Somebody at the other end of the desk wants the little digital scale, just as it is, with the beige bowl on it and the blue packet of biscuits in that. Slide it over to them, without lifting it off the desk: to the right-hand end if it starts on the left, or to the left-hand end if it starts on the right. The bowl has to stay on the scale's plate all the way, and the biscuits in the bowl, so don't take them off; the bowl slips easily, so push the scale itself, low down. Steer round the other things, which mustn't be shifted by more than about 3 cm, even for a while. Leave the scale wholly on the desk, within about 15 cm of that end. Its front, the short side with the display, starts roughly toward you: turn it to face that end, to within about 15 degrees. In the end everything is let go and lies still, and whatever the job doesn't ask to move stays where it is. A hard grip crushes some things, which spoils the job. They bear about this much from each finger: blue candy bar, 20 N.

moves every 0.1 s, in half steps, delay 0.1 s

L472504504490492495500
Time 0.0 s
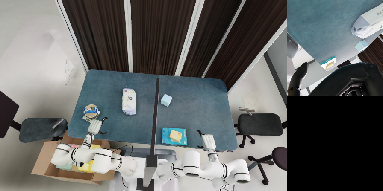C558 R598810352440572535491450586101e620736284 L427813376577558527507451587099e387746310

L442510507479484490500
L423512510475478490500
L424512508475478490500
L452508506484486495500
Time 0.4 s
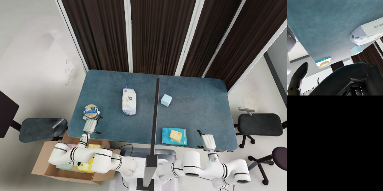C558 R598810352440572535491450586101e620736284 L417815377578556528493464593099e386741310

L450508504484488495500
L440510505477484490500
L448506506484486497500
L450506506486486495500
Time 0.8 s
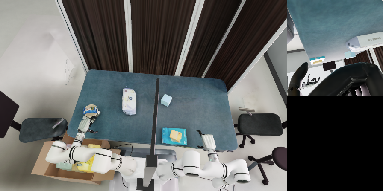C558 R598810352440572535491450586101e620736284 L407816378579555528482476595099e385736310

L440510507479484490500
L448508504484488495500
L450506506484488495500
L440512507477482490500
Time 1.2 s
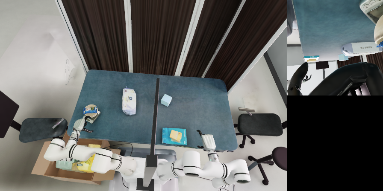C558 R598810352440572535491450586101e620736284 L397818379579553530471490595099e385730312

L448508508484486497500
L450508508486488495500
L441514511479484490500
L450510508484488497500
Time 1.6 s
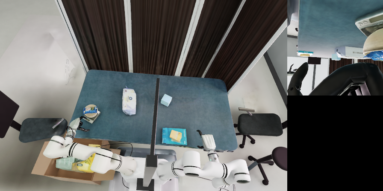C558 R598810352440572535491450586101e620736284 L388820380580551532462503592099e385727315

L457512515484488497500
L447522520477482490500
L457516515484490495500
L468522525486492497500
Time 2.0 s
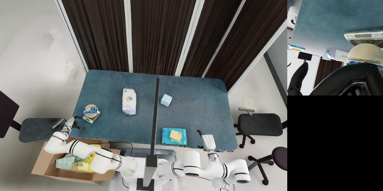C558 R598810352440572535491450586101e620736284 L376823384579551534451519585099e387725320

L469536537481488491500
L475530534486492495500
L491532535494500500500
L499534538
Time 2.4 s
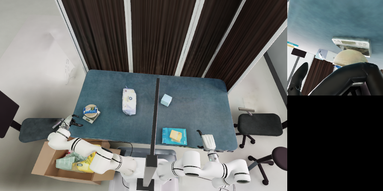C558 R598810352440572535491450586101e620736284 L370828390579551535446529579099e389729326

L505534540
L505530532
L501518518
L505514514
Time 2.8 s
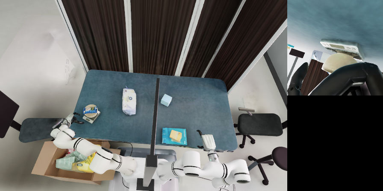C558 R598810352440572535491450586101e620736284 L370833397579551535446529579099e392737329

L505514516
L507514517
L505512514
L505512512
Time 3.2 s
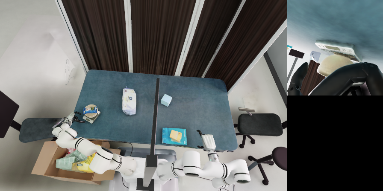C558 R598810352440572535491450586101e620736284 L370835400579551535446529579099e393740330

L505512512
L505510512
L505508510
L504506506
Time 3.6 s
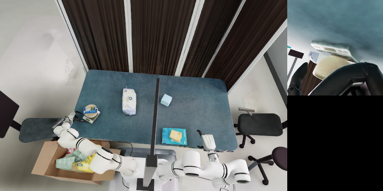C558 R598810352440572535491450586101e620736284 L371837403579551535446529579099e394743331

L502504502
hold
hold
hold
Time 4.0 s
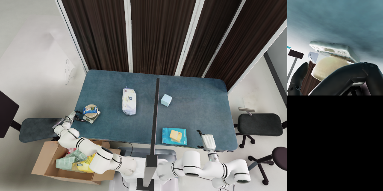C558 R598810352440572535491450586101e620736284 L371837403579551535447529580099e395744332

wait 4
L511508511
L522518520
L532518522
L531514516
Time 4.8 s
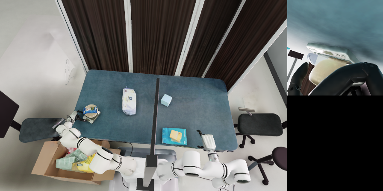C558 R598810352440572535491450586101e620736284 L374839405579552534447529580099e396745333

L525506506500500500500
L518500499
L521498492502502500500
L527498488502506500500
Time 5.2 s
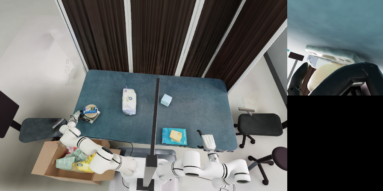C558 R598810352440572535491450586101e620736284 L379841406579553532448528581099e396744334

L533498483504510500500
L537500481504514502500
L541500481504520502500
L541500481506524502500
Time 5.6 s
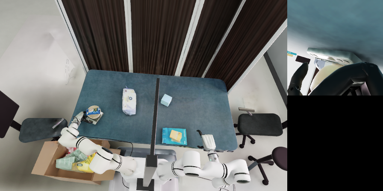C558 R598810352440572535491450586101e620736284 L386841403581553526455526586099e395742332

L523500486504514502500
L519502486502514500500
L521500486502518500500
L523504484502518502500
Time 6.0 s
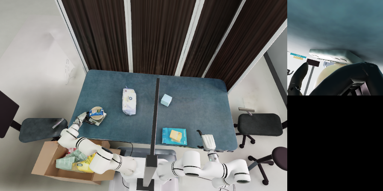C558 R598810352440572535491450586101e620736284 L391841400583553517466523591099e394742332

L515504489500510502500
L511504491500510502500
L513502491502512500500
L515502491502512500500
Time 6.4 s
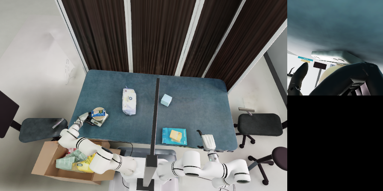C558 R598810352440572535491450586101e620736284 L394841399583554510474522594099e395744332

L515504489502510500500
L513504491500510502500
L511504491500510502500
L508502495500506500500
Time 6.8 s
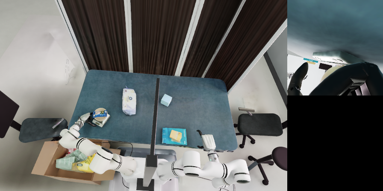C558 R598810352440572535491450586101e620736284 L397842397584555505481520596099e395745332

L504502498
hold
hold
hold
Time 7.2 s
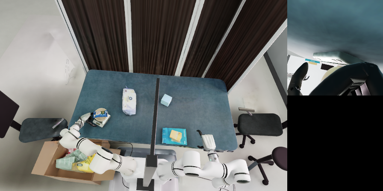C558 R598810352440572535491450586101e620736284 L398842397584554503483520596099e395746332

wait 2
L509500487500504500500
L516502479502510500500
L526500472504514498500
L530500468504518500500
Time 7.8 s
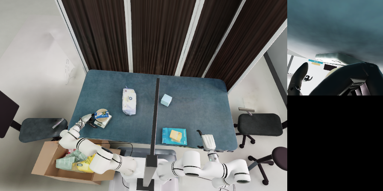C558 R598810352440572535491450586101e620736284 L400842395584554501486520597099e395746331

L539500463504520498500
L539500465504520498500
L523500480502512498500
L521502484502510498500
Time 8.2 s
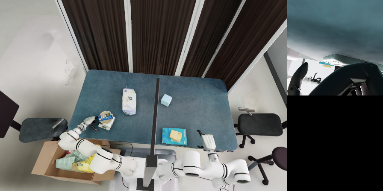C558 R598810352440572535491450586101e620736284 L407842388584553490501517599099e394746329

L523500484504512500500
L526500480504512500500
L517500489502506500500
L511500493500504500500
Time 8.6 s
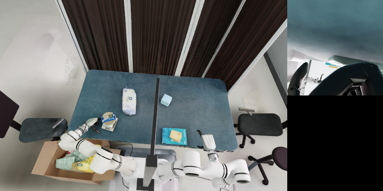C558 R598810352440572535491450586101e620736284 L412843384583553485508515599099e394747329

L510498495502506500500
L512498495502508500500
L512498495502506500500
L512500495502506500500
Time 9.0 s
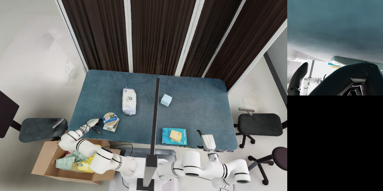C558 R598810352440572535491450586101e620736284 L414843382583553482512515598099e394747329

L514500495502506500500
L510500495
L506498498
hold
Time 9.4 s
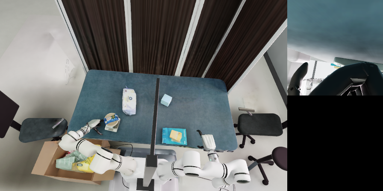C558 R598810352440572535491450586101e620736284 L416843381582553480515514598099e394748329

L496496504
L496498504
L496498506
L498498504
hold
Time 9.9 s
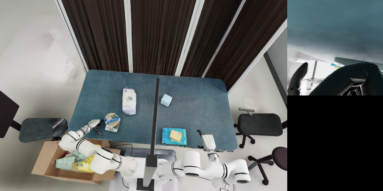C558 R598810352440572535491450586101e620736284 L416843381582553480515514598099e394747329

hold
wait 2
R502484526499510510500 L494500521511504507488
R504468550500520522500 L489500537521508514488
R503472544501514516500 L496500530517506511494
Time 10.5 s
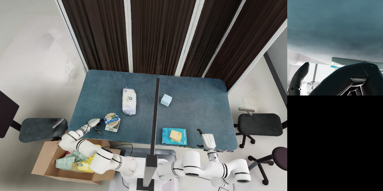C558 R598808355438569538498451587101e620735285 L415843384579558481517509598093e395748329

R505476542499516516500 L502504524515506511489
R506468554498522524500 L501506532517506515488
R505474540499514516500 L504504522511502507495
R507480536499514516500 L510504521506502502492
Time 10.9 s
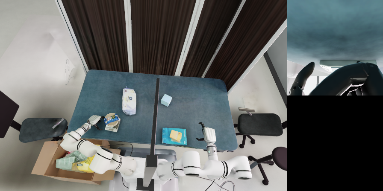C558 R599802364434560546516452586101e621732288 L414843390573567485521499598078e396750329

R508476548500522524500 L510506529504502502491
R507466558500526528500 L520506530
R508470556498524528500 L526506522
R508474552498524528500 L525504508500496500500
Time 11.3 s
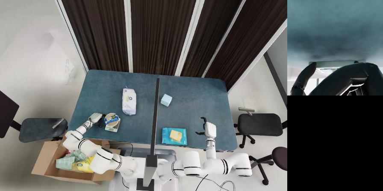C558 R600796374433549555536457582101e621730291 L416844396572569486521497598069e397752331

R508476550500526528500 L522502498500492500500
R506480546500526528500 L521500492500494496500
R505482544498526530500 L528500494
R503484542498524530500 L541502491
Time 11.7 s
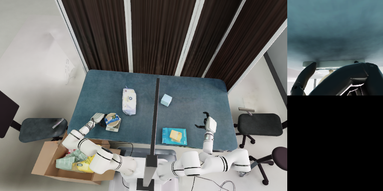C558 R601792382435537566556465575101e621729295 L420844396572569489519496598069e397750332

R503486540500524528500 L551502490498500494500
R501490536500526528500 L563498489497500492500
R497492532498526530500 L571500488498498494500
R496496526498524528500 L579500484497492492500
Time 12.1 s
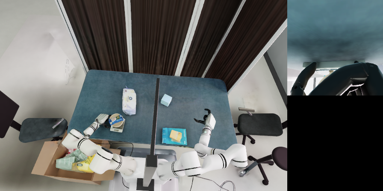C558 R602789390441525577574478564101e620731302 L429844394573567489518496598069e397749332

R496496522500522524500 L577500482497488492500
R495500516499516518500 L559500483497488490500
R491500517500516520500 L561500483497486490500
R491500519498520524500 L567502483497482492500
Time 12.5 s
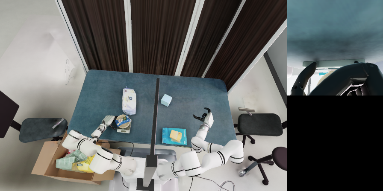C558 R602789395451515586586494550101e618734308 L444844392576565494512496599069e396750331

R491500515499514518500 L561500483497484490500
R489502513499516518500 L557502485497482492500
R489506513500524524500 L559502489500480494500
R479506516500526530500 L575500486497478490500
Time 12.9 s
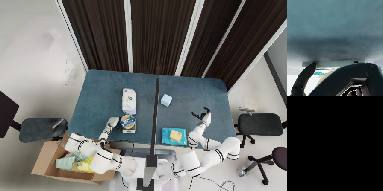C558 R600789398461509591592507539101e616737314 L455844390577563503500495600069e398756329

R479508514498524530500 L571500488497478492500
R475508512498524528500 L568500493497480492500
R473510510498526528500 L566500495498482494500
R467512509498524530500 L566500497500484496500
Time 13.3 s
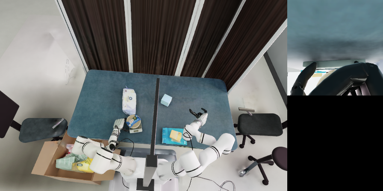C558 R596790401477503597594527522101e611743322 L467844389578562513486496599069e405766328

R464512507498524530500 L566498499500486496500
R460512505498524528500 L562500501500488496500
R456512505498524528500 L558500503500488496500
R454514504498524528500 L556500504500490498500
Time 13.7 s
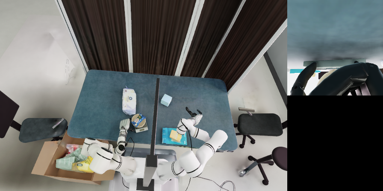C558 R590792402492500600590544507101e605749329 L477844389577561520478496597069e413774328

R452514502498524528500e457504542 L554500504498490498500
R448514502498524528500e455496542 L551500506498492496500
R444512504496522528500 L547498506500494496500e552512520
R440512503496524528500 L545500507500494498500e552506524
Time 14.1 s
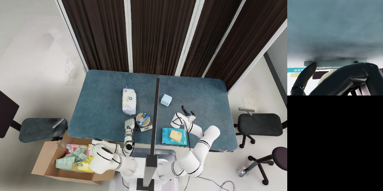C558 R579795403513501599577563490101e594751338 L487844391575560526470496595069e425780329

R438510503498524528500 L545500507
R436510503498522526500e456490530 L538500503500496500500
R444508502498518524500e468480527 L530500504
R454504504499512518500 L524500502e532494522
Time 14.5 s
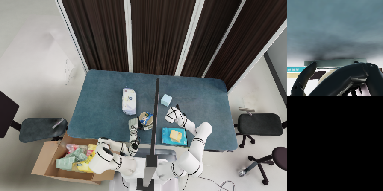C558 R568797404529506595560577477101e585752344 L494844393574561529467496594069e434781332

R466502505499510514500 L520500500498498498500
R470504502499508510500 L514500501
R474502502499508510500e491478513 L512502501
R480502500499506508500e497472512 L512500499e522488520
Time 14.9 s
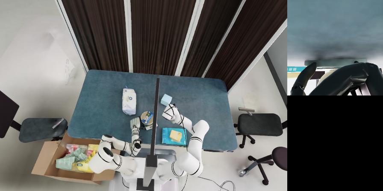C558 R562797405535509593551581473101e580751346 L497844394574561529466496594069e438780336

R484500503500502504500 L510500497e522488520
R486502503500504504500 L508502499
R486502501500504506500 L506502502502498500500
R484500501500504506500e498480506 L508502499
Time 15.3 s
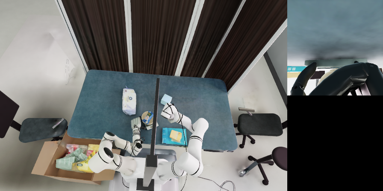C558 R558798405539511592546584471101e579747348 L499844394574560530465497594069e441778339

R486500501e501474508 L508500497
R494498502 L506502496
R500500500 L504502496
L502502496
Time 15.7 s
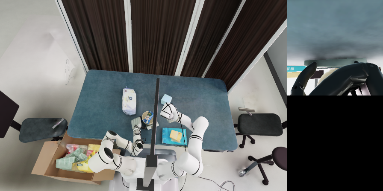C558 R556798405540512591544585470101e579745349 L499844394574560531464496593069e444777341

L502502496
L502502498
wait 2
R471492492500498502500 L479488490
R445482484 L455474484
R445484484498494500500 L449474494
R447486486498494500500e465472515 L448468500500500502500
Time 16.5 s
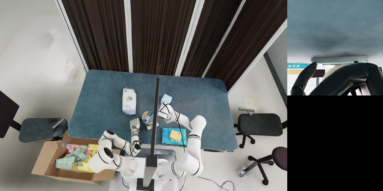C558 R550795404539512591543585471101e574743351 L495842391575560530465497594069e439775342

R441484485498496500500e459464517 L447460494500504502500e452462524
R428480484500492500500 L434452499e446454524
R455486490 L456470501
R455490490 L458468503502504502500
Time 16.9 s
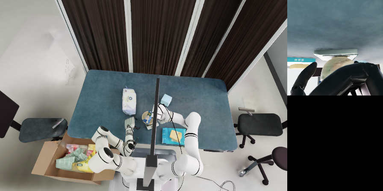C558 R538792401536512593544585472101e566738354 L486834390575560528467497594069e430768345

R443486488500496500500e452468508 L452460498500508502500
R423484484498492500500e442460507 L436450503500508504500
R453490492 L458468503
R453492492500496500500 L456468503502504502500
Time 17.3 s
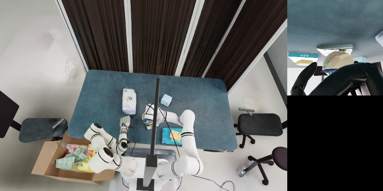C558 R527789399533512593545585473101e557733355 L478827389575561524472497596069e420760347

R441492489500496500500 L450462498500508500500
R423490486500494500500e437474495 L434454501502508502500
R451494492e459474495 L454470504502504504500
R451498494500494500500 L454474502502504504500
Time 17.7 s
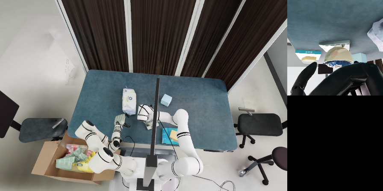C558 R516788397531512594546585474101e547730354 L469820389576561520477497597069e410749346

R441498495 L448468496500508502500
R421502490500494500500 L428462500500508504500
R449502494 L452474502502506504500
R452508496500496500500 L452480500502506504500
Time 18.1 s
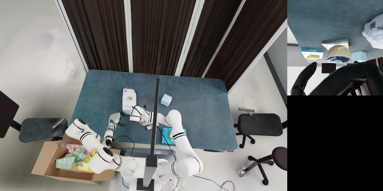C558 R506787396529512595547585475101e538728352 L461815388577561516481497598069e403738344

R442516497500496500500 L445480494500508500500
R425520494500492502500 L425478496500508504500
R454514496 L450486498500504506500
R462526499 L460492497502504506500
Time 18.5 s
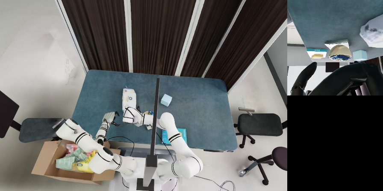C558 R494790395525512596547585477101e527729348 L450811387578562512486497599069e397725337

R458544501500496498500 L461494495500506502500
R446554500500492500500 L447496494500506504500
R468534501 L466496499
R482542501 L484498499
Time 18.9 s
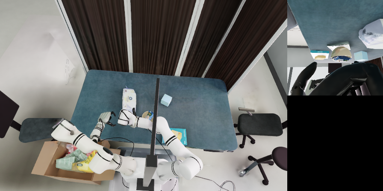C558 R485798395522513597548585478101e519732343 L442810386577563510490497599069e395720334

R489560507500498498500
R484574505500496498500
R490544503
R498546502
